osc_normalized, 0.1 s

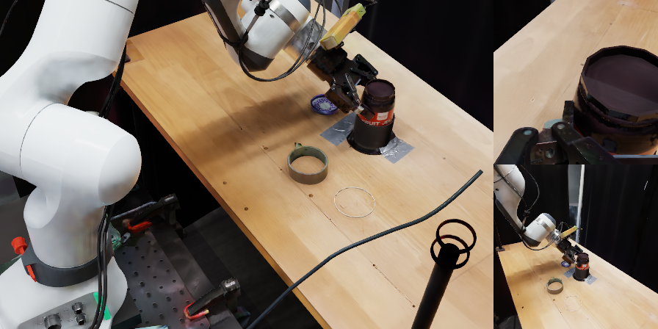R 667 106 91, 44 -76 -48, -86 -51 0, 71. Camera -93 -676 973, 35 61 -71, 87 -49 1

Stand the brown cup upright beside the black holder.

[0.001, 0.001, 0.123, 0.000, 0.000, 0.000, 0.28]
